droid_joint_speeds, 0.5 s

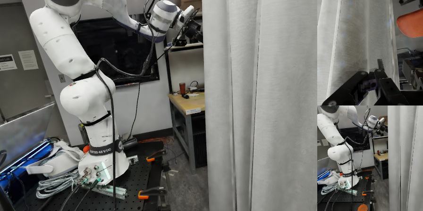R joints -2 -20 38 -125 -39 128 83, 507 257 497, 68 -31 -66, 43 90 2, 35. Camera 306 -537 478, -12 95 -29, 99 9 -14

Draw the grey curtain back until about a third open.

[0.20, -0.26, -0.02, 0.01, 0.23, -0.27, -0.10, 0.55]
